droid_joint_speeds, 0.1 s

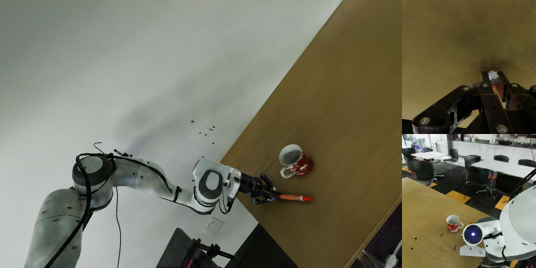R joints 52 72 -33 -118 7 172 108, 502 -3 19, 12 -53 -84, 97 22 0, 16. Camera 355 -511 710, 28 86 -44, 46 -52 -72

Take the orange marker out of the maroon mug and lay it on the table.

[0.00, 0.00, 0.00, 0.00, 0.00, 0.00, 0.00, 1.00]
